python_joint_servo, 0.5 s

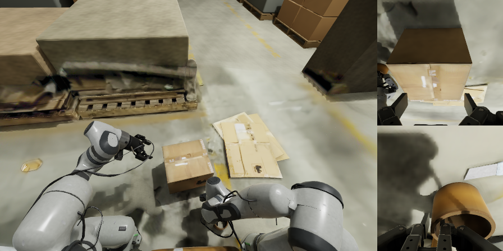R joints 23 0 35 -161 25 137 15, 100 -137 44, -42 -15 -90, 33 -94 0, 21. L joints 7 -36 -3 -150 -44 115 -84, 395 268 351, 18 -59 -79, 96 29 0, 88. Camera -51 47 1158, 63 1 -78, 6 -100 3
right.servo_j([0.397, 0.003, 0.603, -2.814, 0.429, 2.397, 0.268])
right.gripper.move(0.021)
left.servo_j([0.117, -0.626, -0.048, -2.616, -0.771, 2.013, -1.468])
left.gripper.move(0.088)

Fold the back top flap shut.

right.servo_j([0.397, -0.017, 0.608, -2.806, 0.434, 2.374, 0.271])
right.gripper.move(0.000)
